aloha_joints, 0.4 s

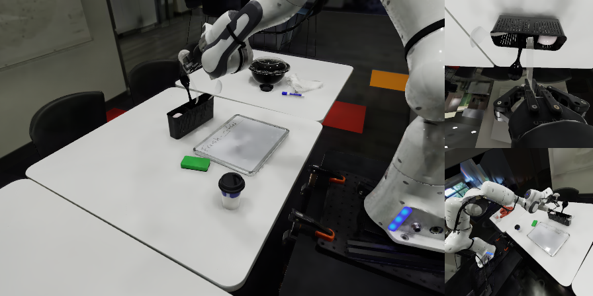R joints -34 50 11 -93 -8 190 -14, 784 -331 270, 72 -21 -66, 20 98 -9, 14. Camera 182 573 663, 36 -73 -59, -90 -44 -1
[-0.597, 0.867, 0.200, -1.629, -0.146, 3.311, -0.247, 0.16]

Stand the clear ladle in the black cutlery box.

[-0.540, 0.945, 0.166, -1.494, -0.137, 3.293, -0.245, 0.00]
